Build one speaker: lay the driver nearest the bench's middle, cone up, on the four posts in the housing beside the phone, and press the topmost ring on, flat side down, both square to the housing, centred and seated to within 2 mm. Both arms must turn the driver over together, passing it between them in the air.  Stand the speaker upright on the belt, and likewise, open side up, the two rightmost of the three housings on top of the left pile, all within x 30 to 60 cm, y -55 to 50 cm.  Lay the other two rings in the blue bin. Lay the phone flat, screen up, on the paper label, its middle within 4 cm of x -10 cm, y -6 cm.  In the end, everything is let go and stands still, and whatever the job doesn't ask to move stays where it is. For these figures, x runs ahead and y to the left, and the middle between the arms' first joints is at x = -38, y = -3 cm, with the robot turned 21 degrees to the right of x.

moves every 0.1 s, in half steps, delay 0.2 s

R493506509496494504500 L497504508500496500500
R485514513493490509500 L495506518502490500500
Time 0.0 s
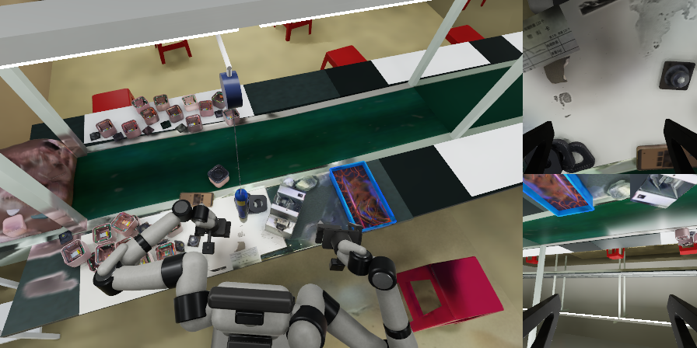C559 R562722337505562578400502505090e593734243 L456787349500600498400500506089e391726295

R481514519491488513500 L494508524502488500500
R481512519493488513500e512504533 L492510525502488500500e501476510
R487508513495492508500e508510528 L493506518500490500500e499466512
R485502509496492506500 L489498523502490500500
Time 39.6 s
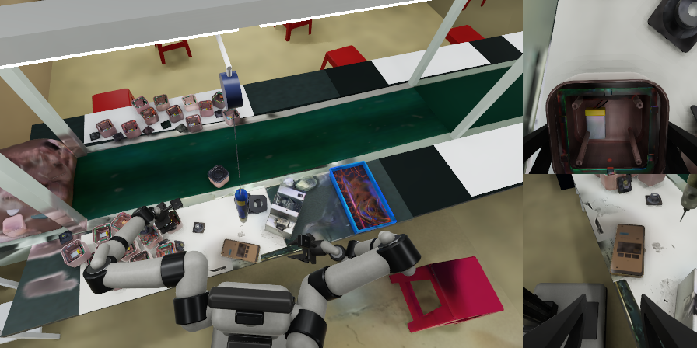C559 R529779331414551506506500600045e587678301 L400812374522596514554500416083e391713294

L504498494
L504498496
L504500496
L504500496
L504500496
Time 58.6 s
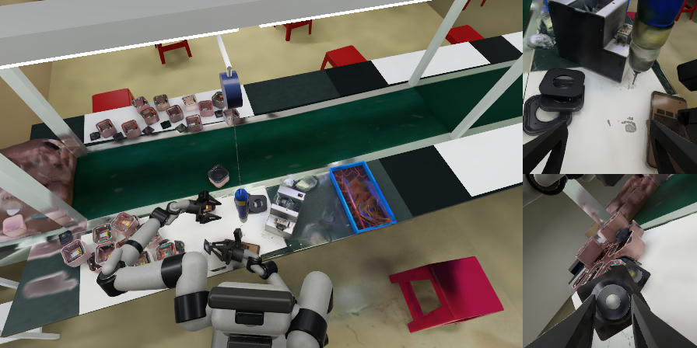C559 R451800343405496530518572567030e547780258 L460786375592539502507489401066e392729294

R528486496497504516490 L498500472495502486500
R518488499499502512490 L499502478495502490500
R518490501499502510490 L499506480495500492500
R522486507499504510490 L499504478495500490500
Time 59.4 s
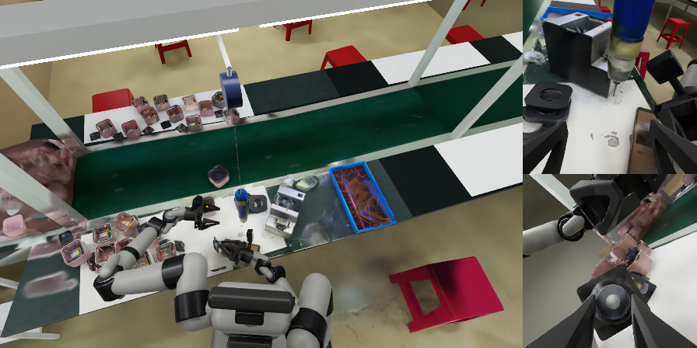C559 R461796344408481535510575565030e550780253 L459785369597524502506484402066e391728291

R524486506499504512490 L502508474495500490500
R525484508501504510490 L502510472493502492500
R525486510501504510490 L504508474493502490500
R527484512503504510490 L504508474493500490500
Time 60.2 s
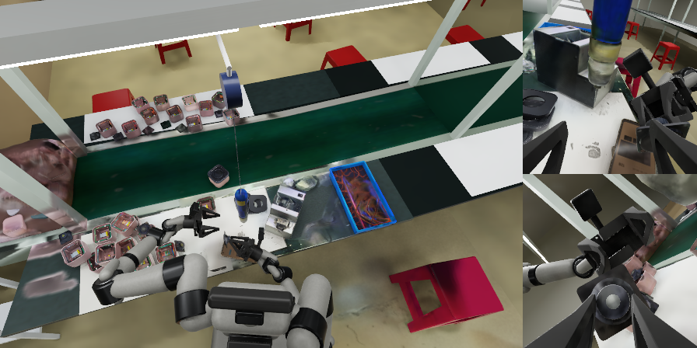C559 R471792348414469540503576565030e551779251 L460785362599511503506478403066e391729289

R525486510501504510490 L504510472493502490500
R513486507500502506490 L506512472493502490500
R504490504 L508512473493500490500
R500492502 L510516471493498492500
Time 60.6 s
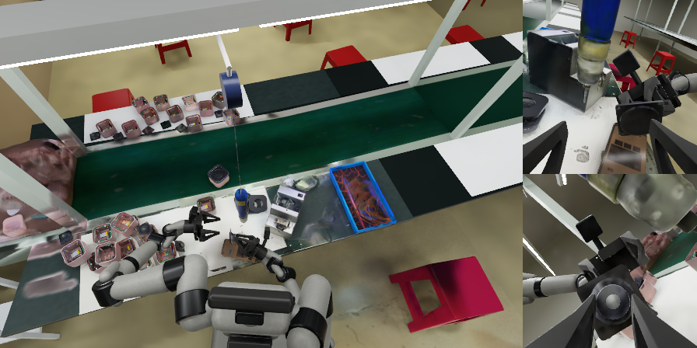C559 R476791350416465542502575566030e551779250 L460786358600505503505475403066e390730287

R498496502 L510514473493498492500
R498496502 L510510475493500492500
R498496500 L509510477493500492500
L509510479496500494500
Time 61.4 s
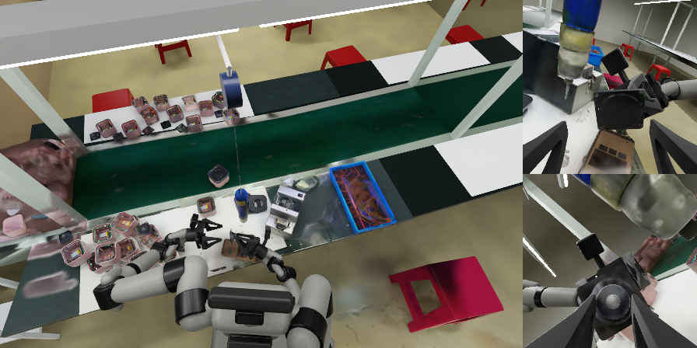C559 R477790350417464542501575566029e550779250 L462789352600498505504471405066e391732285

L515506489
L513506491
L513508489496500498500
L513508489
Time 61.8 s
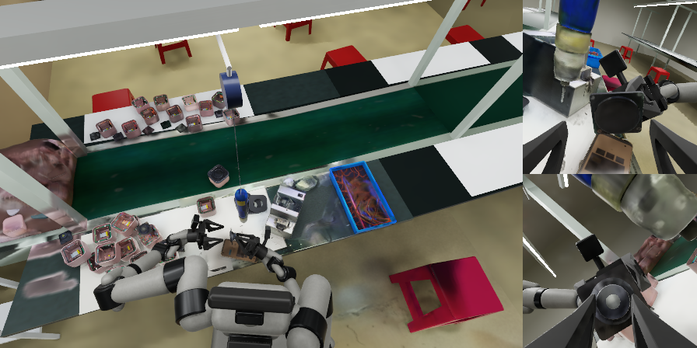C559 R477790350417464542501575566029e550779250 L464789351600497505504470405066e391732285

L513508489
L513508489498502496500
L513508489
L513510487
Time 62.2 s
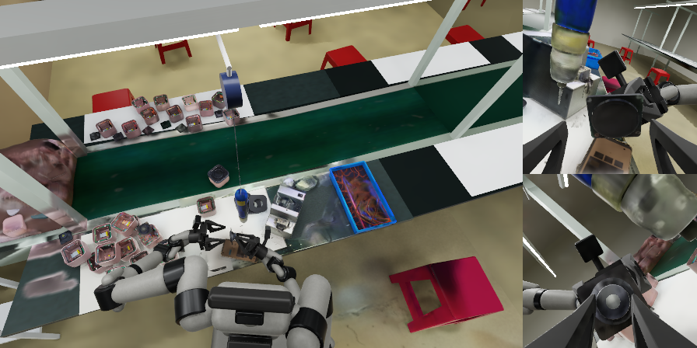C559 R477790350417464542501575566029e550779250 L466789351600496506504470405066e391733285

L511510487496500500500
L509508489
L507506489
L503506492
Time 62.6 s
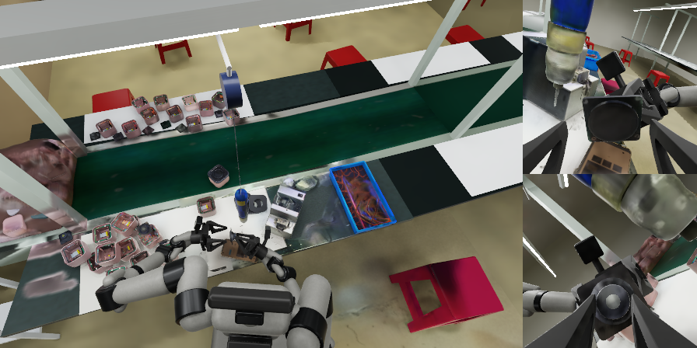C559 R477790350417464542501575566029e550779250 L468789350600494506504469405066e391734285

L503506492
L503508492
L505508492
L504506494
hold
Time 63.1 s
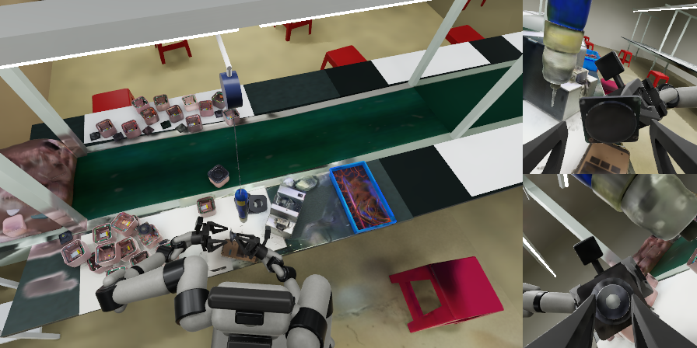C559 R477790350417464542501575566029e550779250 L468789350600494506504469405066e391735284

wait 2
L504502500
L508502499498500498500
L510504499
L510504499
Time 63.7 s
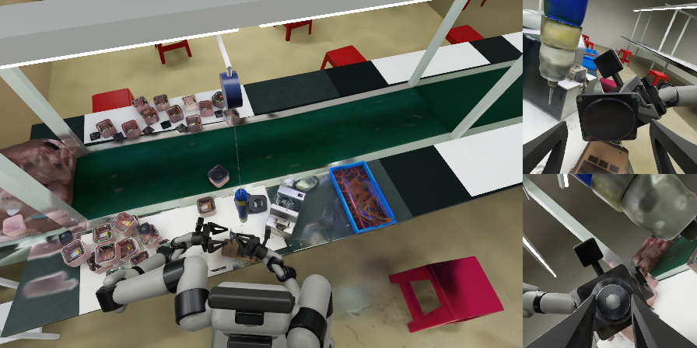C559 R477790350417464542501575566029e550779250 L469790349600494506504468405066e392735284

L510504499
L508504499498502500500
L508502501
L510500501
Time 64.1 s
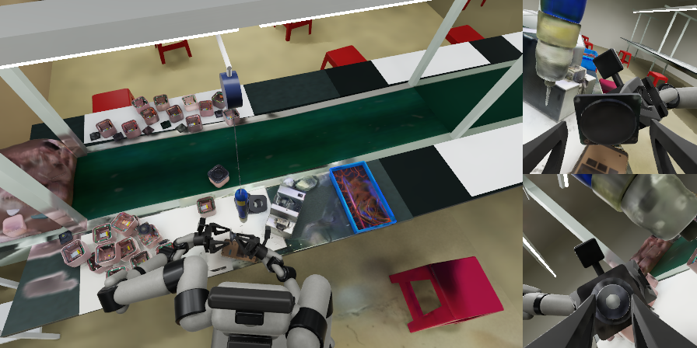C559 R477790350417464542501575566029e550779250 L471791349600494506504467406066e392736284

L508500501
L508500501
L510498503
L510496501
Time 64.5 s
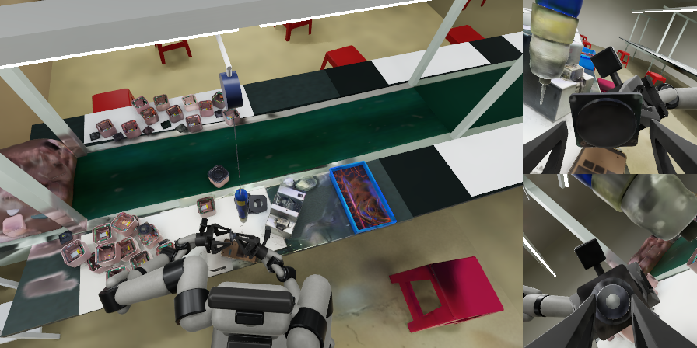C559 R477790350417464542501575566029e550779250 L472792348600494505503466406066e393738284

L504496502
L500496504
L500498504500500502475
L500498504500500502475
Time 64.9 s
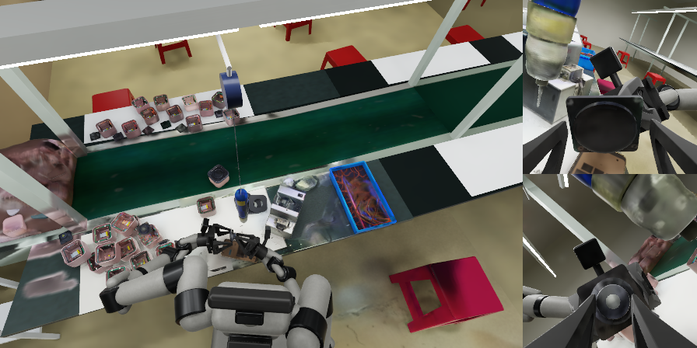C559 R477790350417464542501575566029e550779250 L474792348600493505503466406066e393738284

L500496502500500500486
L500496500502500500490
L500496500502500500490
L502496500500500500490
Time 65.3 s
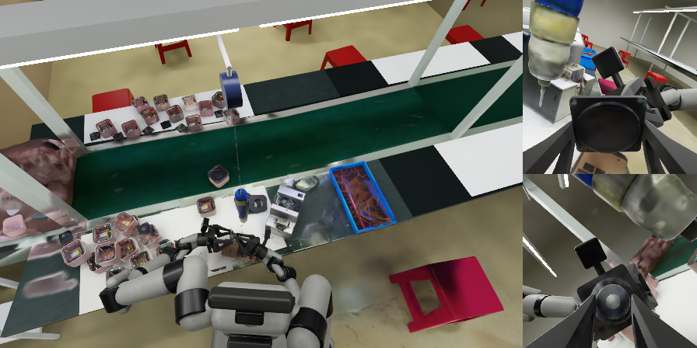C559 R477790350417464542501575566029e550779250 L474792349600494506503466406053e393738284

hold
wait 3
R502502502500500500519
R502500502500500500519
R500500500500500500516
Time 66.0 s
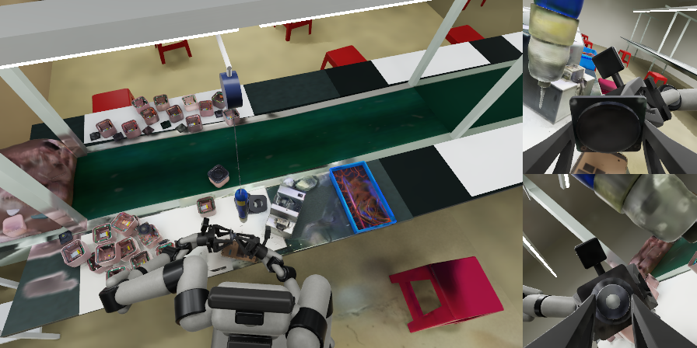C559 R477790350417464542501575566031e550779250 L474791349600494506504466406053e393738284

L494504504
L494504504
L496502504
L496502502
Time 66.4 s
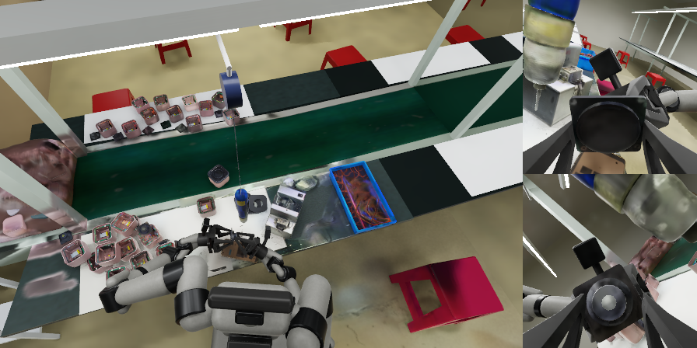C559 R477790350417464542501575566047e551779250 L474791348600494505503466406053e393738284

R512502499
R524504496
R532504496
R529504490
R521502491
R509500491 L488504505500502504490
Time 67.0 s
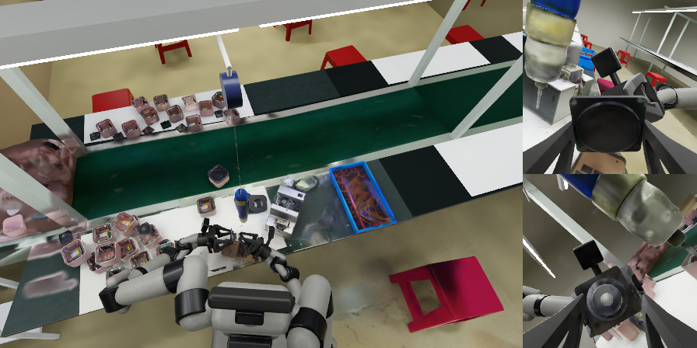C559 R482791350417464543502575566047e552779249 L474791348600494506503466406053e393737284

R501498492 L478506507501504508490
R502498494 L481504509502504506490
R502498494 L485502513503508512490
R502498494 L487508519501510520490
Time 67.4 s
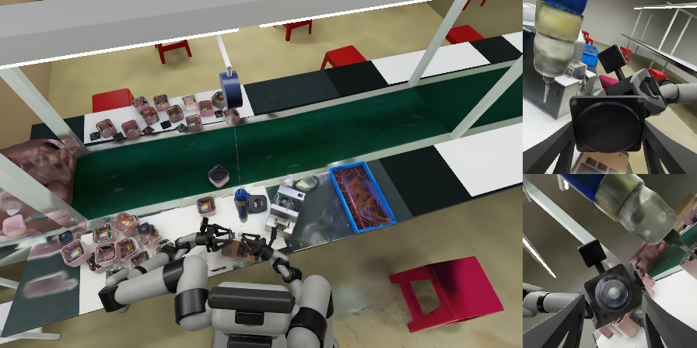C559 R483791349417464543502575566047e553778248 L471792350600497505504466406053e392736285

R502498494 L487504523503510520490
R502500494 L488502527503508518490
R502498494 L488506525503508522490
R502498496 L490506527503510522490
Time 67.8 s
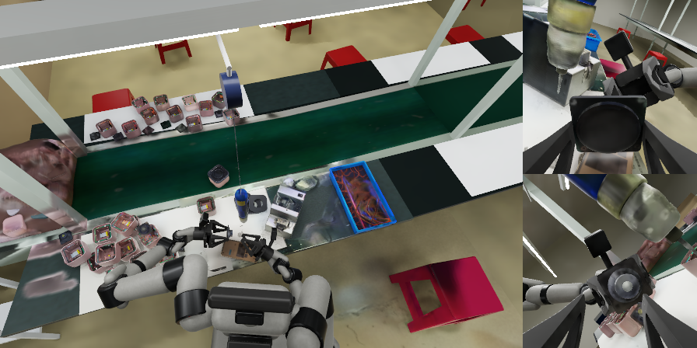C559 R483791349417464543501575566048e554778248 L469794353600509499502467406053e392734287

R502500496 L488502531503508522490
R502500496 L488504531503508522490
R502500496 L488504529504508524490
L493498520503506514490
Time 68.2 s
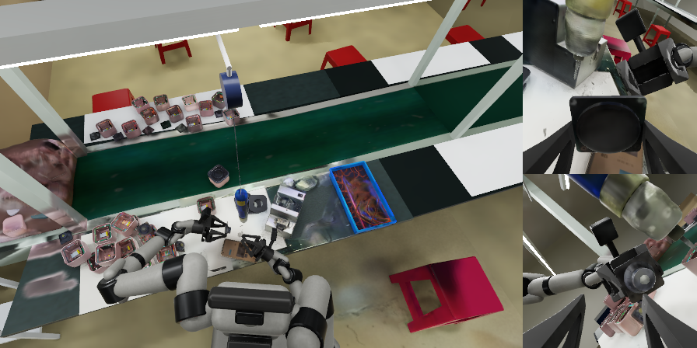C559 R483791348417464542501575566048e554778247 L466796357597524494502468405053e392732290

R502498498 L493498520503504514490
R502498496e512496501 L489504521501506520490
R502500496e514496501 L484502527502506524490
L491496521503504514490
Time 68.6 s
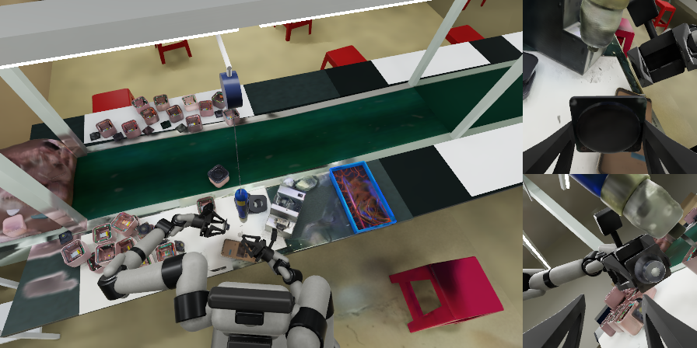C559 R483791347417464542501575566048e554778247 L464797361592537490502470405053e393731293

R500500498 L491498519501504514490
L487504521499504520490
R500500498 L486500527501504522490
L493496518503504514490
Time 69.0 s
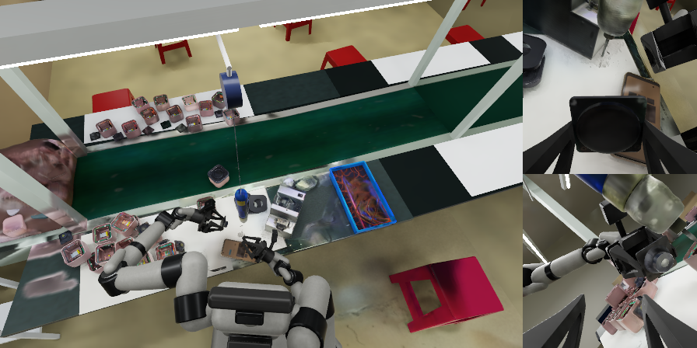C559 R484791346417464542500576565048e556777247 L462798366587549488503471404053e393729295

L491500517501504514490
R500496500 L485504519499504520490
L484500523502504524490
R500498500 L493498515501502514490
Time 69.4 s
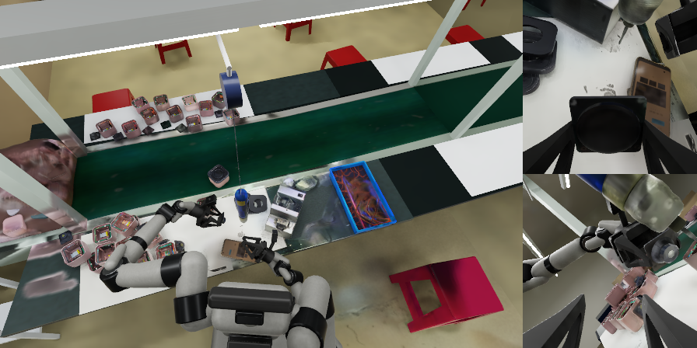C559 R484791346417464542501576566048e556777247 L458798371578562487505473404053e394728298

R500500498 L493500513501502514490
R500500496 L491504515499502520490
R500500496 L487498521500502524490
R500500496e512496501 L493494516501502514490
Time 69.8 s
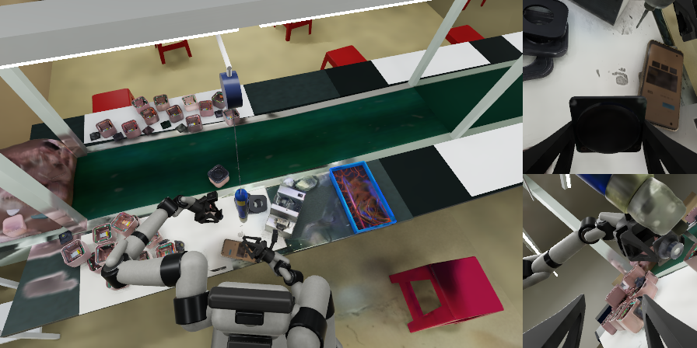C559 R484791346417464542501575566048e556777247 L455798374570570487508474404053e395727301

R500500496e512496503 L493496515501502514490
R500504496 L485502515499500520490
L483498521502500524490
R502502502 L493494516501502514490
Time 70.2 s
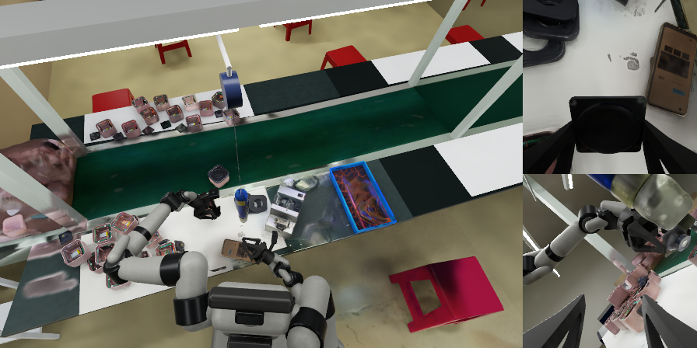C559 R484791345417463542500575566048e557777246 L452798378558580487511477403053e397725304

R502502500 L493496513501500514490
R502502500 L485502513499498520490
R502502498 L483498521502500524490
L495492516503500514490
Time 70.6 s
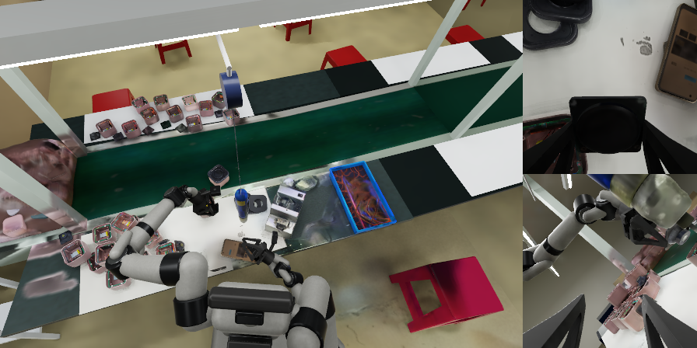C559 R484791345417464542500575566048e558776246 L449798382549586489514479403053e398724306

L493494515503500514490
R502498498 L487498513501498520490
L487494519501498522490
L495492514501498514490
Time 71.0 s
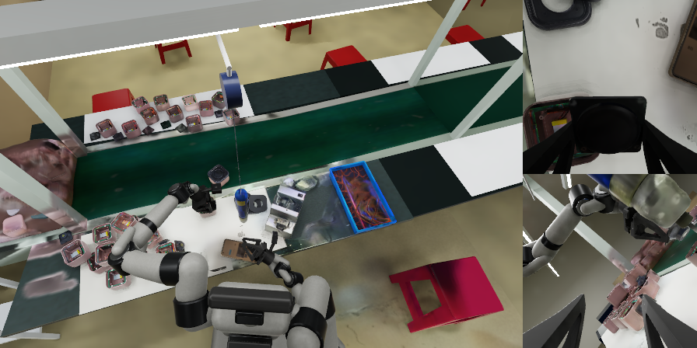C559 R484791344417464542500575566048e558776246 L446797385537592491518483403053e400723309

R502502498e512496503 L491494511503498514490
R502502496e512496503 L491496509501498516490
R500502494 L491494511503498516490
L495490512503500514490
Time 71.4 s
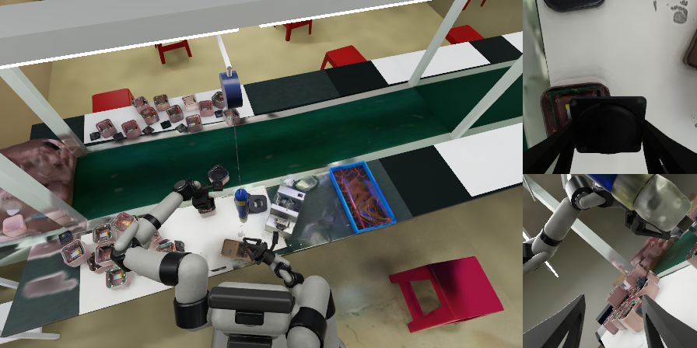C559 R484791344417463542500575566048e559776246 L443796388526596493521487403053e401722311

L493496509501500512490
R500500498 L494498506501498510490
L492498507501498510490
R500500498 L492498507503498512490
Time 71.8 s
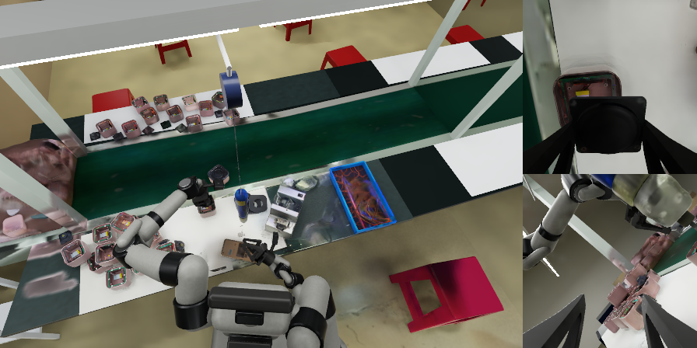C559 R484791344417464542500575566048e559776246 L441795391517598495523491403052e403720313

L494498506503498510490
R500498498 L496498506503498508490
L496500506501498510490
L496500504501498508490
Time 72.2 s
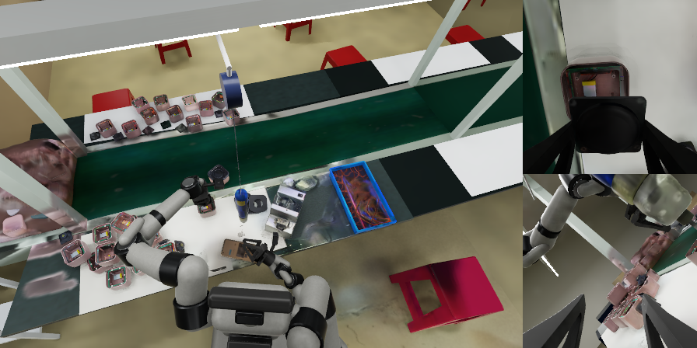C559 R484791343417464542500575566048e560776246 L439794392510599497525494403052e404720315

R500500498 L500504502500500506490
Re510496503 L498506502
R502500498e512496505 L496510502500500506490
R502504498 L496510502500498506490
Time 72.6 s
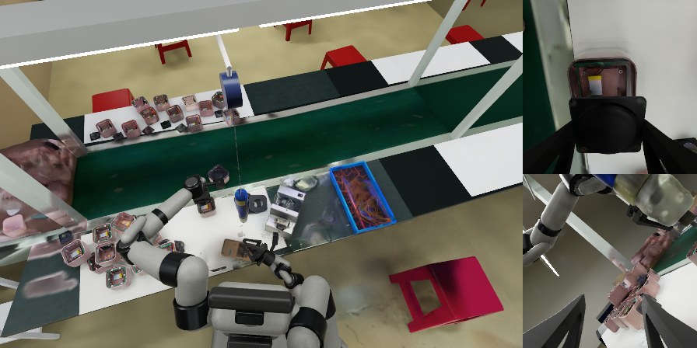C559 R484791343417464542500575566048e560775246 L439794393505600498526497404052e405719316

L498510502500498506490
R502500500 L498508504502498506490
L498508504502500506490
L498506500
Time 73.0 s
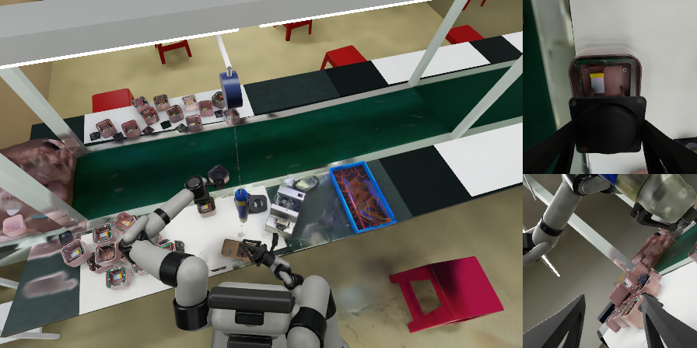C559 R484791343417464542500576566048e561775246 L438796394501600499528498404052e406720317

hold
hold
hold
R498500500e502500500
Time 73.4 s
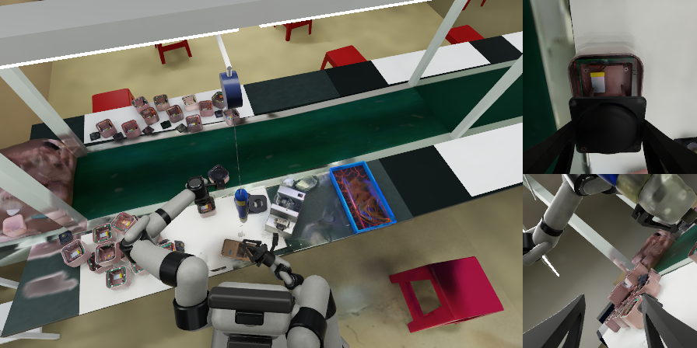C559 R485791343417464542500575566048e561775246 L437797394500600499527499404052e407720317

R492498503494502500500e506498504
R486496505484502499500e517494509
R478496501478500497500e525490512
R474494498474498498500e531488518
R469500490468496496500e533484520
R469510480461494493500e538480522
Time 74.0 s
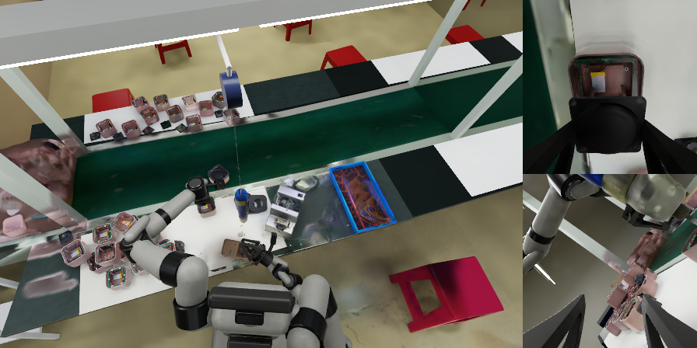C559 R481790344418471549502584554048e566773248 L437797394500600499527499404052e407720317

R468514472459492489500e540478523
R469520460457488485500e540476523
R475522452457486483500e538474522
R482524445459486483500e535474520
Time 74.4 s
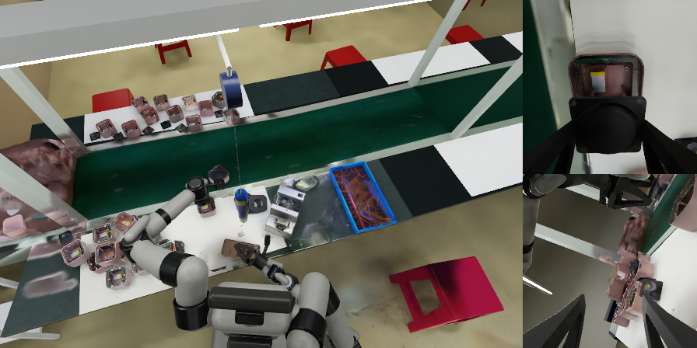C559 R475794339415492552507596527048e573769252 L437797394500600499527499404052e407720317

R486524443465486484500e531476518
R490520447471488486500e525478514
R495514456477490487500e519484511
R496506472485492493500e511490507
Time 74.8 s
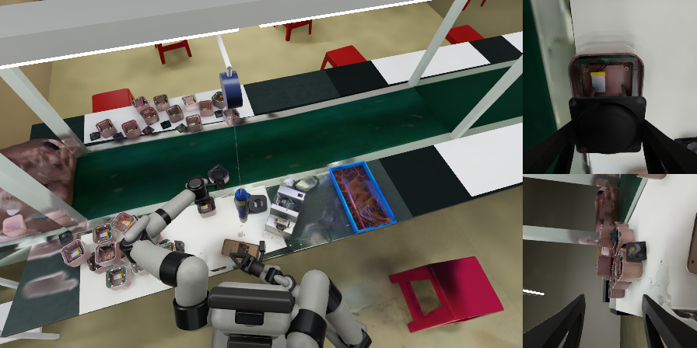C559 R472798330412512545516599505048e578765256 L437797394500600499527499404052e407720317

R497502486494496498500e504496504
R498498494
R498498494
R496498496
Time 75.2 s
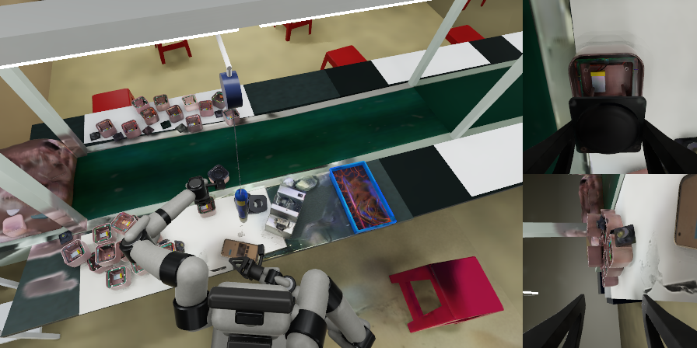C559 R472800326411520541520598497048e580763257 L437797394500600499527499404052e407720317

R496498496
R496498496
R498498498
hold
L500510500
L502518502
L502524502498498500490
L502526500
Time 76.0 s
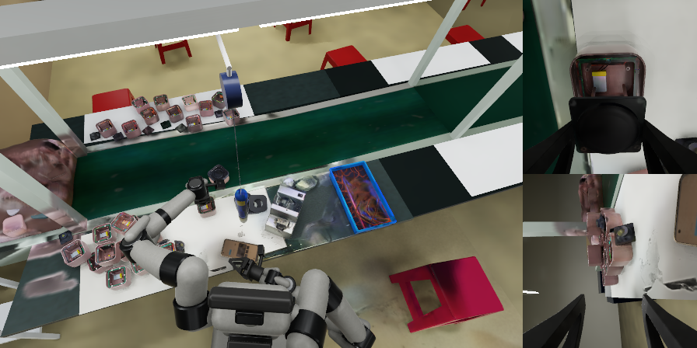C559 R472800326411520541520598496048e580763257 L437797395499600500528500404052e407721317

L502522498
L502520500
L502518500
L502518500
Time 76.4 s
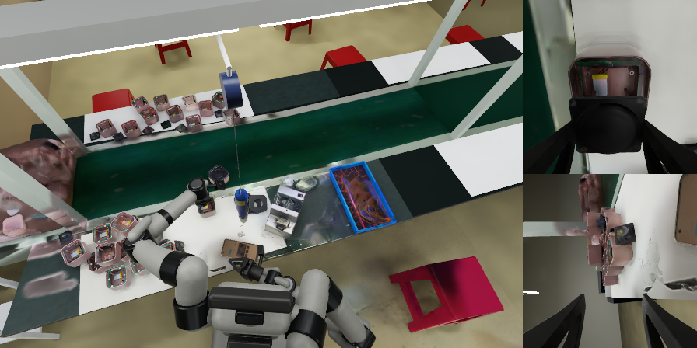C559 R472800326411520541520598496048e580763257 L437801395499600499529499404052e408723318

L502516500
L502514502
L502512502
L504512502
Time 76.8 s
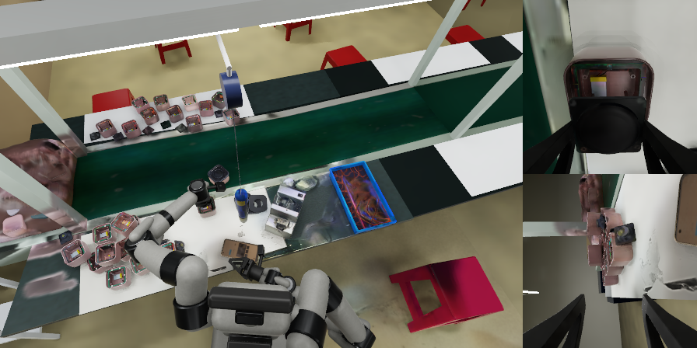C559 R472800326411520540520598496048e580763257 L437804394498600498529499404052e409724318

L502512500
L502512502
L502512502
L502510504
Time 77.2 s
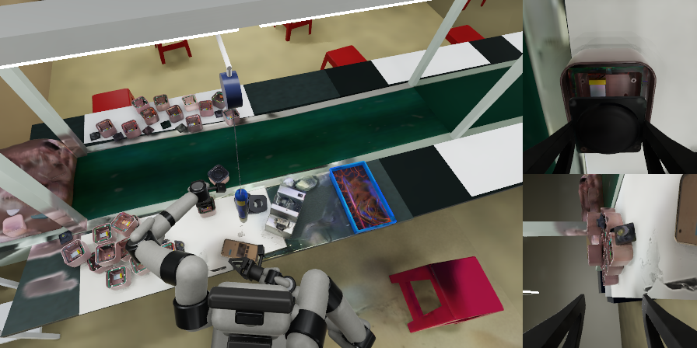C559 R472800326411520540520598496048e580763257 L437806394498600498529499404052e409725318

L502510502
L502510504
L502510504
L502508504
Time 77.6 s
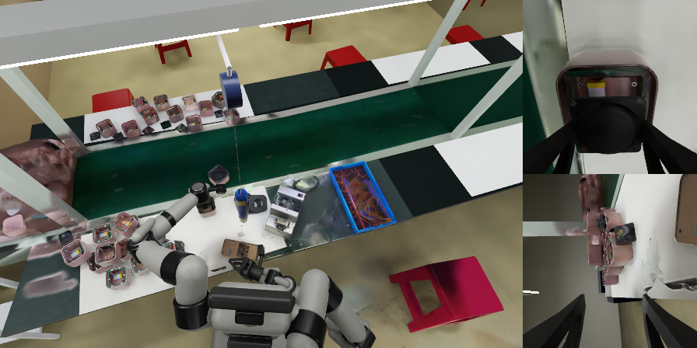C559 R472800326411520540520598496048e580763257 L437808394498600498529499404052e410727318

L502504504
hold
L500498504
hold
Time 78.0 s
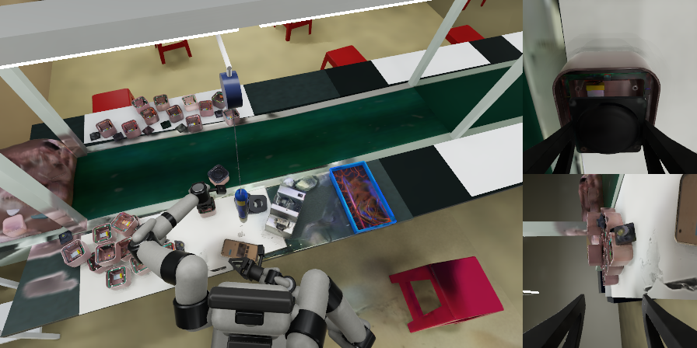C559 R472800326411520540520598496048e580763257 L437809394498600498529498404052e410727318

hold
hold
hold
L500504500500498500490
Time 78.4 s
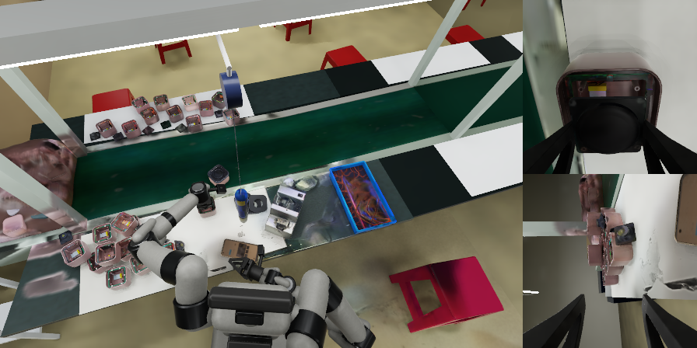C559 R472800326411520540520598496048e580763257 L437809394499600498529499404052e410728318

L500508500
L502508498
L502508498
L500508500
L500508500
L500504500
